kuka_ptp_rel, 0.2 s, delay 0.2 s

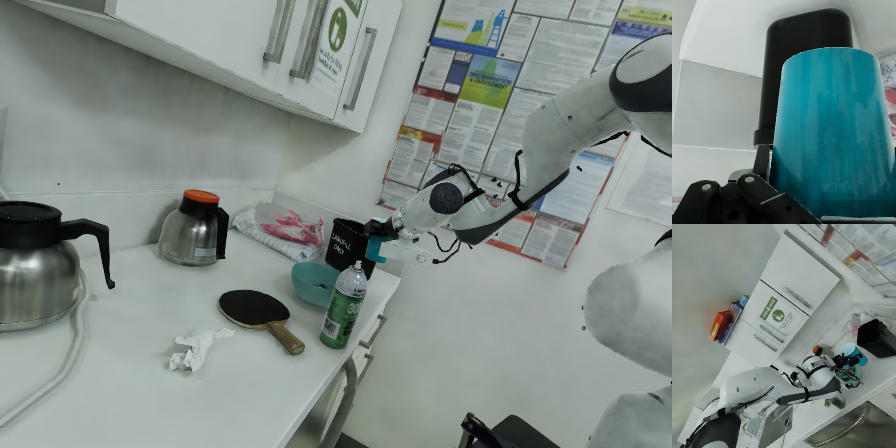R joints -58 23 37 -119 -137 158 131, 654 -257 187, 70 -46 -54, 55 84 0, 80. Camera 48 544 411, 69 -69 -22, -63 -72 29

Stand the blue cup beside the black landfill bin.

PTP_REL {A1 0.09, A2 4.12, A3 -0.54, A4 1.34, A5 -2.45, A6 -2.32, A7 0.68}
GRIP(80.0)
